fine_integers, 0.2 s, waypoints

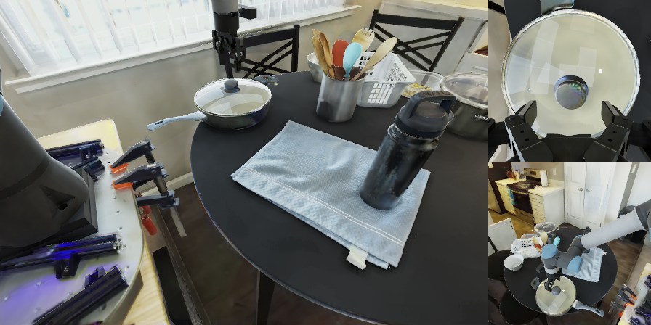R 527 325 179, 0 0 -100, 18 -98 0, 78. Camera 206 -389 484, 32 65 -69, 88 -48 -4
52654,32463,17926,-31258,-2892,34,7783

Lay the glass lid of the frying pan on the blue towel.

52104,32038,14013,-31254,-2911,34,7802
